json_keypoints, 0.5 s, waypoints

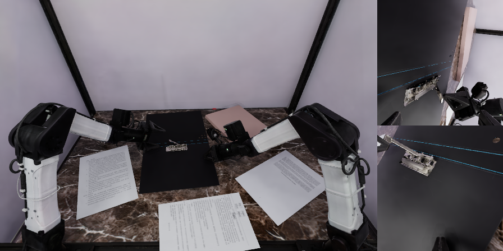R 374 -60 15, 30 72 -63, 55 -67 -50, 0. L 437 146 68, 32 -83 -46, 24 -40 89, 80. Camera -185 2 657, 77 1 -64, 0 -100 -2
{"right": {"points": [338.7, -146.0, 90.5, 368.8, -53.1, 20.0, 379.9, -66.5, 10.0]}, "left": {"points": [398.5, 245.1, 123.5, 449.0, 125.9, 112.4, 425.4, 165.7, 24.2]}}

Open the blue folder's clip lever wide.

{"right": {"points": [330.4, -153.1, 75.9, 355.2, -65.4, -2.8, 365.5, -79.5, -12.7]}, "left": {"points": [398.2, 251.1, 163.0, 445.2, 130.1, 157.3, 427.6, 168.5, 67.1]}}
